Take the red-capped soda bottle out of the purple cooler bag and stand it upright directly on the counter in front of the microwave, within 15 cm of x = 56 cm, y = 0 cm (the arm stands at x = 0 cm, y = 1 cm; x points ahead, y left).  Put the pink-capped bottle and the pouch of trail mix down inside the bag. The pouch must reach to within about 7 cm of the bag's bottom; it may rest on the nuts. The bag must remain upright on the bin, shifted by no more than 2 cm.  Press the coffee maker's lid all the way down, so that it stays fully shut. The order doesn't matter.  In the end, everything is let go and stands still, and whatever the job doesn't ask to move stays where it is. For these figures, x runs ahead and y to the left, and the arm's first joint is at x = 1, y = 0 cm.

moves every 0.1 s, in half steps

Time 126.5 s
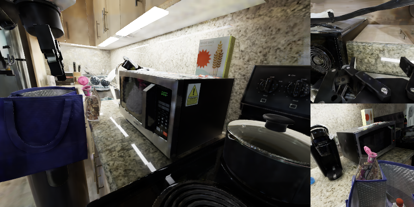C516 R439514335525596487451524584088e337437260

R478502520504514501494
R457504542506530503494
R457504542506528503495
R446504550507534504493
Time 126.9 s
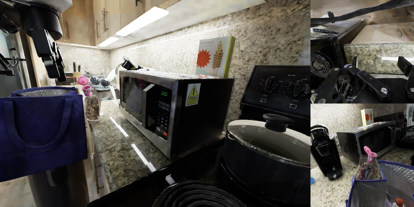C516 R435515340523596487460521589082e337437261

R440502556509540506493
R454498545506534506493
R448498550506536506494
R443500556507540507494
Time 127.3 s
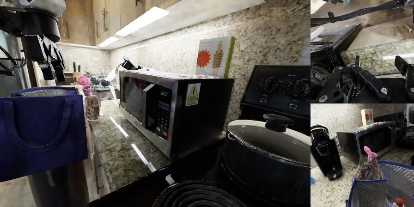C516 R427516347520597488476517596071e337437263

R453498546507534507500
R448500550507536507494
R443500556507542507493
R454498545506534506495
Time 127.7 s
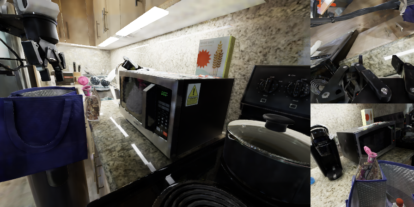C516 R419517354516598489493512599062e338436265

R448498550506536506493
R443500556507542507493
R454498545504534507495
R448500550506538508500
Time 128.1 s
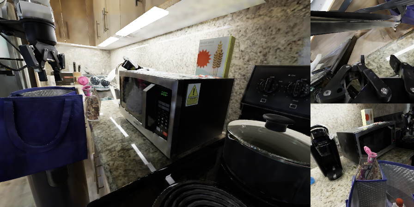C516 R411517361512599491510508599055e338436267

R444500555507542507500
R455498543506534506500
R450498549506536506500
R444498555507542507500
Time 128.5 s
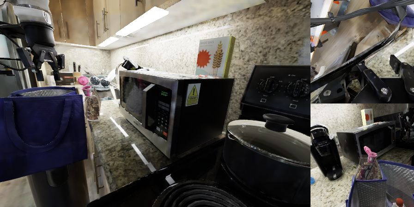C516 R405518367509599492524505597055e339435269

R455498546507534507500
R451500553507538507500
R447500557507542507500
R458500549507534507500
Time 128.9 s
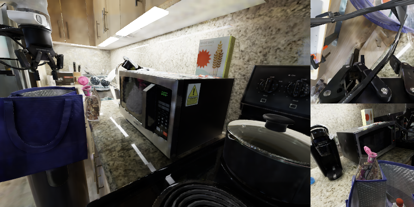C516 R397519374506600495542502591055e339435271

R453500557509536506500
R447502563510542507500
R460500553509534506500
R454502559509536506500
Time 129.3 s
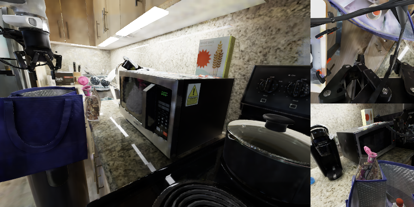C516 R388519382503600498558500581055e339435274

R449502564511542505500
R458500554509534506500
R453500560509538506500
R447500566510542507500
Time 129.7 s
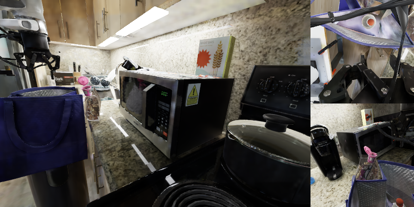C516 R381520389502600501572498570055e340435276

R458500557509534506500
R456510557509534506500
R456520557510536507500
R463546550509532506500
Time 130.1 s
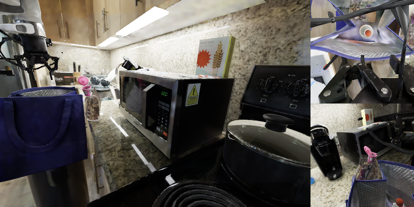C516 R375522395501600504581497558055e340435279

R470568540509524506500
R482560527504516504500
R493572516504510504500
R500578508503508503500
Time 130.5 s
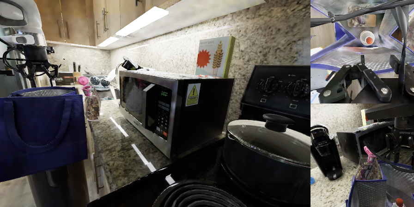C516 R371532400500600507586497551055e343434283

R503578506503506503500
R503588503
R503592503
R504586504
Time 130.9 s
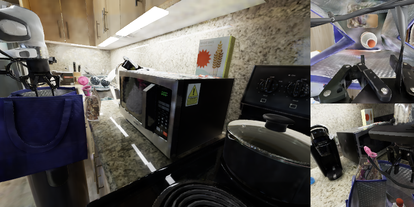C516 R370544400498600507587498550055e348434287

R504590504
R503588506
R503584506
R502562507
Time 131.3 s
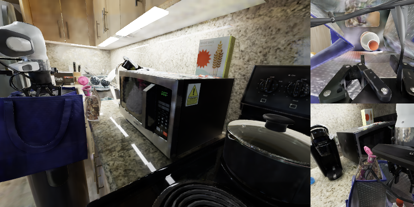C516 R371556399499600507587497550055e355434292

R502552510
R502544510
R502540510
R500538508
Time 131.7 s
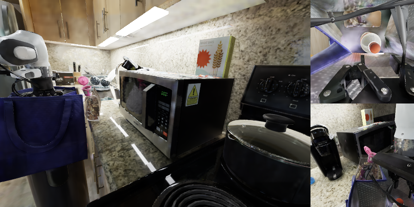C516 R371563400499600507587497550055e362434296

R499532507
R499528507
R500524506
R502524507
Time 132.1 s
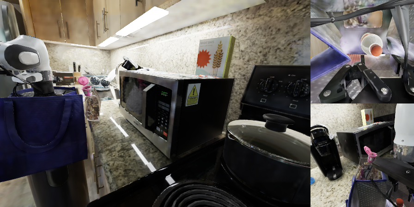C516 R371567400499600507587498550055e367435298

R503524506
R504520504
R504514504
R504508504
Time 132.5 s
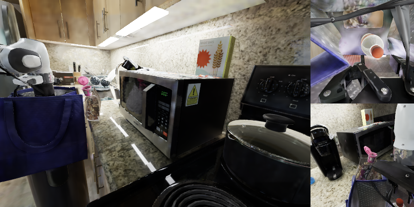C516 R370569400498600507587498550055e370436300

R504504504
R504502504
R506500503
R504502501
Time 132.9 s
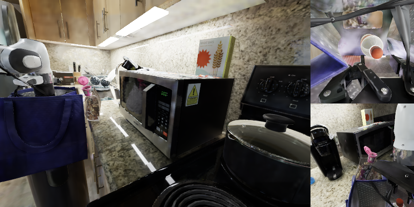C516 R371569401498600507587498549055e371436300

R503502500
hold
hold
hold
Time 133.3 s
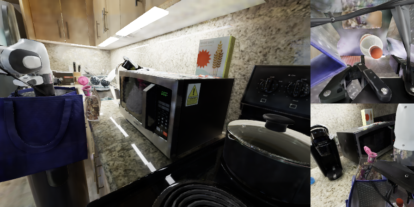C516 R371569401499600508587497549055e371436300

hold
R501512504
R503526508
R500524508
R496530510
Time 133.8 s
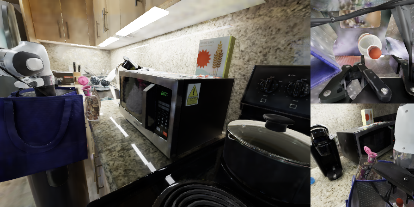C516 R372572401500600508587496549055e374437302

R495528511
R495526514
R493518513e506510523
R495514514e499508521
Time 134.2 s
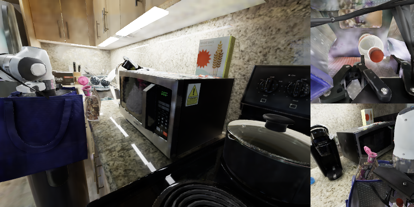C516 R372576401499600508587497549055e377439304

R495512514
R492510514
R493512513
R496512513
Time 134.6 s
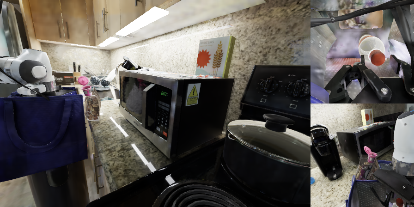C516 R372579402499600508587497549055e377440307

R497508511
R497504511e495504511
R497500511e492502509
R496496510
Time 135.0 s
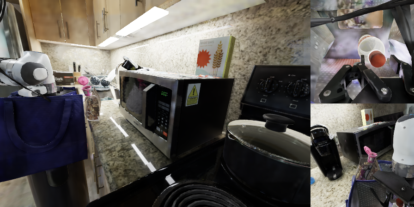C516 R372580402499600508587497549055e378440308

R493494510499500501460
R494492509499500501460
R497492506499500501460
R499496501499498501460
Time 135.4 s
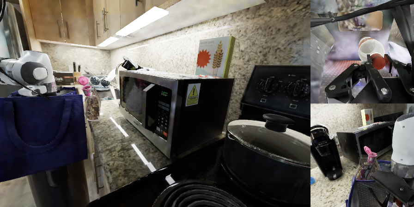C516 R371580403499600508588497548031e377440308

R501498499497498500469
R503498497499498499470
R503498497499498499470
hold
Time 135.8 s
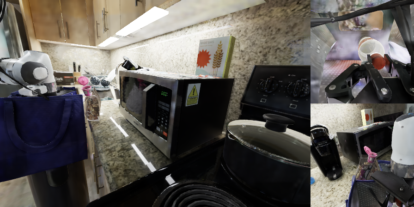C516 R371580403499600508587497549031e377440309

hold
hold
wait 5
R501460496
R500420492
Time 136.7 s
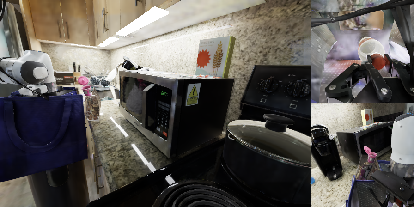C516 R371578403498600507587499549031e375440307

R501384490
R504362487
R510356484501500493490
R511358483501500493490
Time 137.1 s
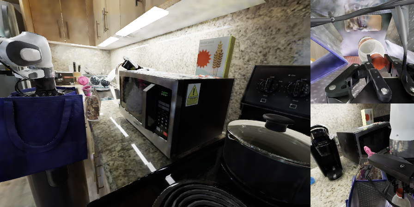C516 R370560403496600507587500549031e364435297

R511362486501500493490
R513366490
R513360490
R513356487
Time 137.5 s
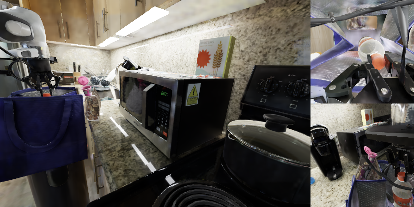C516 R370539402498600507587498550031e352433286

R510348487
R508346486
R507344487
R508346491
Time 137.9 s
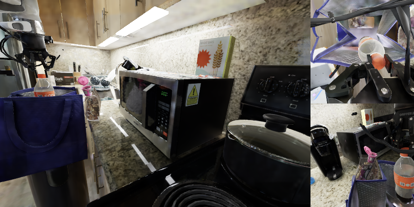C516 R370516400499600508587497550031e346433279

R508348497
R510348501
R514354503
R521356504
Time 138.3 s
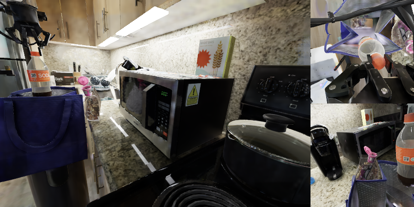C516 R369492399499600508586497551031e344434276

R547380501
R572402500497502500490
R600444500497500500490
R617476500
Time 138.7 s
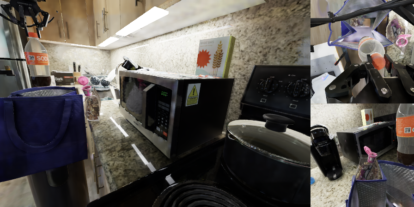C516 R375477396499600509586496551031e346433277

R623498500496498499490
R623508497
R622510492496498499490
R620510491
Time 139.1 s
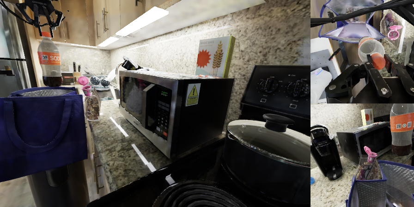C516 R388476395498600509585497553031e350433278

R598508494
R598508494497500497490
R602510493497498497490
R613510490
